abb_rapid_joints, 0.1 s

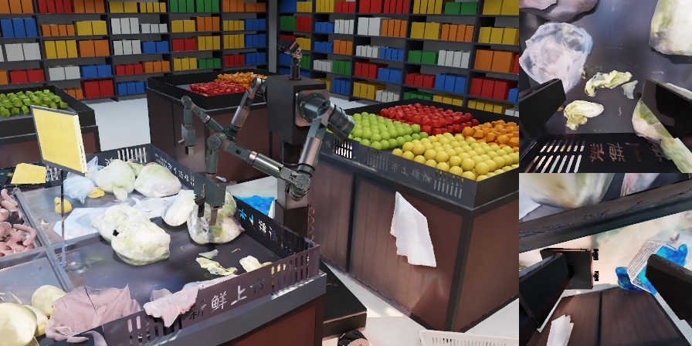R joints -70 72 100 -113 16 134 -5, 478 -426 190, 2 -3 -100, 1 -100 3, 80. L joints -128 -60 123 -98 -39 107 -49, 599 463 225, 14 4 -99, 27 -96 0, 80. Torso joints 168. Base. Camera 938 1950 950, -32 -88 -34, -94 34 0
T_ROB_R: MoveAbsJ [-69.8,72.3,99.9,-112.7,16.1,133.7,-4.6], vmax, fine, tool0;
T_ROB_R: g_MoveTo 79.9;
T_ROB_L: MoveAbsJ [-127.5,-59.9,123.3,-98.0,-39.3,107.1,-49.0], vmax, fine, tool0;
T_ROB_L: g_MoveTo 80.0;
Set_torso [168.0];
Set_base [0.0,0.0,0.0];

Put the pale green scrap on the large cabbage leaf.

Set_base [6.0,-7.8,-1.1];
